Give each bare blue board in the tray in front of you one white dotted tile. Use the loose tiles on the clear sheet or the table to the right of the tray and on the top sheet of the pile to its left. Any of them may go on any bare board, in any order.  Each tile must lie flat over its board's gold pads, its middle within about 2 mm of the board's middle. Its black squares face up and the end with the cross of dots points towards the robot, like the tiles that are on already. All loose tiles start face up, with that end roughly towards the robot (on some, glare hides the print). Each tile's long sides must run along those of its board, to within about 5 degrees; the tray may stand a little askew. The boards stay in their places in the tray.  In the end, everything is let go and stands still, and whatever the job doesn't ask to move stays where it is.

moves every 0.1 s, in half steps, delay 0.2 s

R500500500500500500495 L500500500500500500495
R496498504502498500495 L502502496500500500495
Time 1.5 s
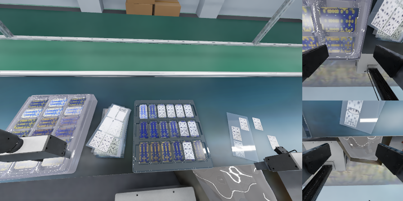C556 R625628260501600499600499505085e655599227 L418626265503600499599498511085e403598222

R496498504502498500492 L502500498500500500492
R498498502500500500492 L502500498500500500492
R498498502500500500492 L502500498500500498492
R498498502502498500492 L500502498500500498494
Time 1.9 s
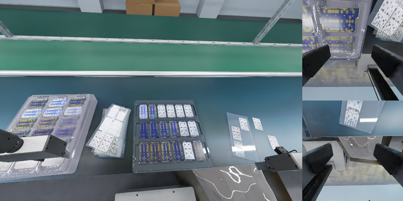C556 R625628260501600499600499505074e655599227 L417626265502600499599498511075e403598222

R498500502502498500492
R500500500500500500492
R500498500500500500492
R500500500500500500492
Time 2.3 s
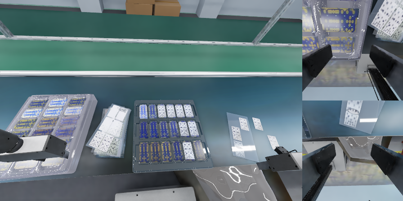C556 R625628260501600499600499505063e655599227 L417626265502600499599498511071e403598222

R500500500500500500492
R500500500500500500494
hold
hold
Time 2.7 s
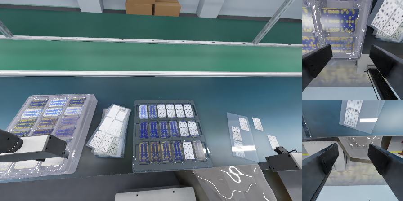C556 R625628260501600499600499505054e655599227 L417626265502600499599498512071e403598222

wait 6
R498506506502502502500e500502496
R490522521506510502500e501508488
R485540539512520503500e500516478
R486556553518524501500e498522468
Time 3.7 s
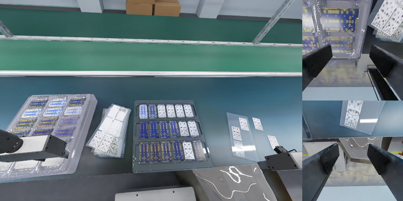C556 R623631264500600503600500500053e655601225 L417626265502600499599498512071e403598222

R493564564524524500500e499526462
R499564564526522498500e499526458
R507556563527518494500e499522460
R510548553525512494500e499518462
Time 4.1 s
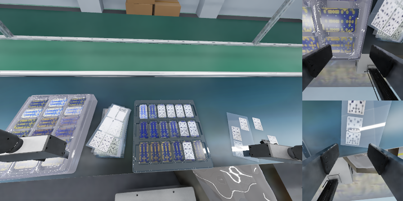C556 R622644278503598521598501483053e655605218 L417626265502600499599498512071e403598222

R509534543523508494500e500514470
R506520523512504495500e499508480
R501508508e498502494
hold
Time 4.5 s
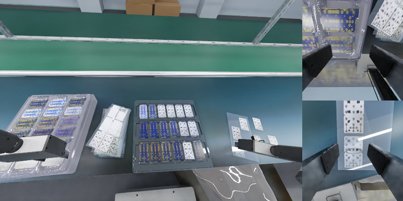C556 R624650285508594533598499478053e655607213 L417626265502600499599498512071e403598222

hold
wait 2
R500506500e500502496
R502520500e497506488
R502522500e497508488
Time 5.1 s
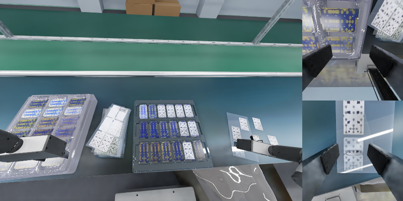C556 R624652285508594533598499478053e655608212 L417626265502600499599498512071e403598222

R500510498e498504494
hold
hold
hold
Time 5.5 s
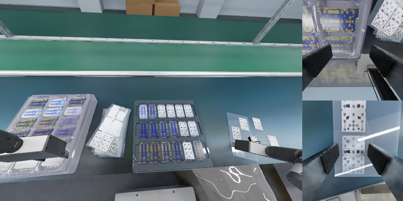C556 R624654285508594533598499478053e655609211 L417626265502600499599498512071e403598222

hold
R500502500
hold
R500502500500500500495
R500502500500500500495
R500500500500500500492
R500500500500500500492
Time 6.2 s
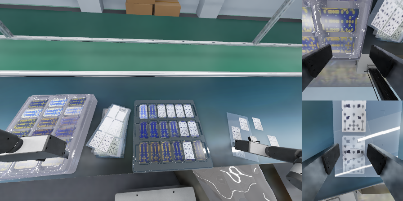C556 R624654286508594533598500478048e655609211 L417626265502600499599498512071e403598222

R500500500500500500492
R500500500500500500492
R500500500500500500492
R500500500500500500495
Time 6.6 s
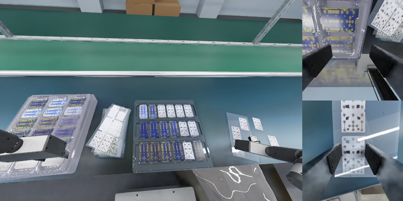C556 R624654286508594533597500478042e655609210 L417626265502600499599498512071e403598222

R500500500500500500495
R500488500500500500506
R500476500
R500472500
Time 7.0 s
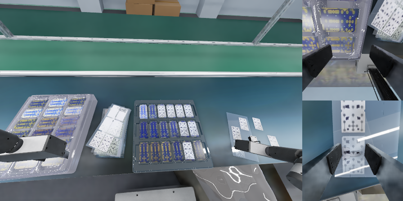C556 R624654285508594533597499478042e654609211 L417626265502600499599498512071e403598222

R500482500
R500496500
R500500500
hold
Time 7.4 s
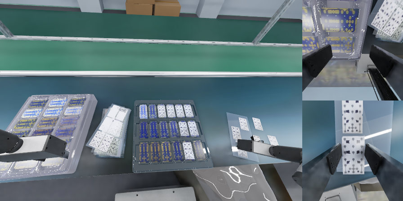C556 R624650285508594532598499478042e654608212 L417626265502600499599498512071e403598222

hold
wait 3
R460498501498496502500e479502519
R374490501496486506500e434502555
R320476499496480506500e402496577
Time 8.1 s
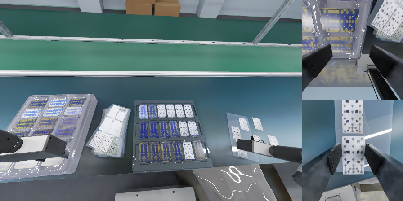C556 R622650285508594532598499479042e650608216 L417626265502600499599498512071e403598222

R358474496498482502500e417490562
R440486498500490500500e464494525
R490496501
hold
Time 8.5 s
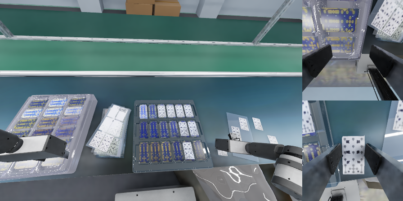C556 R593645285501595531600502491042e638607225 L417626265502600499599498512071e403598222

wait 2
R466504498500496500500e479498511
R390510490502486498500e438492528
R341508482504478494500e407484535
R371502485504480496500e422484526
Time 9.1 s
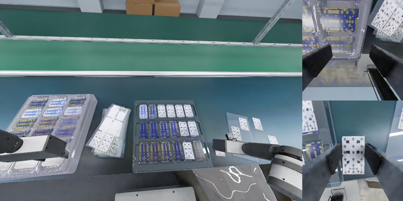C556 R584647284501595531600501494042e633607227 L417626265502600499599498512071e403598222

R446500494502490498500e467494510
R490500499
hold
hold
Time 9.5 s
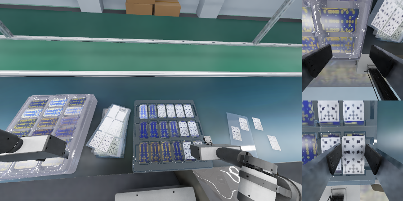C556 R567648282500594533600499504042e622605231 L417626265502600499599498512071e403598222

hold
R502506498e501506492
R504518498e499514482
R504522498e499514480
R502512498e501508490
hold
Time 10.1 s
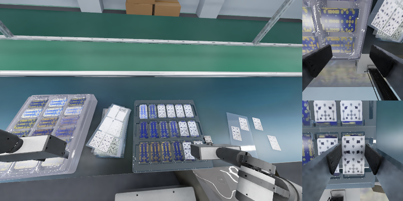C556 R568650282500594533600499503042e622606230 L417626265502600499599498512071e403598222

hold
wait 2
R500498500e498502498
Re494504496
R500500498e494504494
